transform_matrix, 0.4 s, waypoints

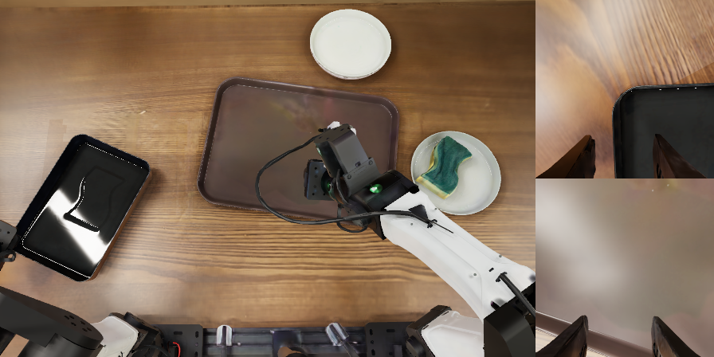R 300 -65 102, 45 25 -86, 3 -96 -27, 38. L 173 507 96, 21 20 -96, 89 -45 10, 34. Camera 29 29 904, 31 0 -95, -1 -100 0
right matrix: 0.895 0.028 0.445 0.300 -0.097 -0.962 0.254 -0.065 0.436 -0.270 -0.859 0.102; gripper: 0.038
left matrix: 0.407 0.890 0.205 0.173 0.872 -0.445 0.204 0.507 0.273 0.096 -0.957 0.096; gripper: 0.034

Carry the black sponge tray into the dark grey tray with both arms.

right matrix: 0.832 0.138 0.537 0.319 -0.016 -0.962 0.272 0.035 0.554 -0.235 -0.798 0.116
left matrix: 0.407 0.890 0.204 0.173 0.872 -0.445 0.203 0.507 0.271 0.096 -0.958 0.095; gripper: 0.033
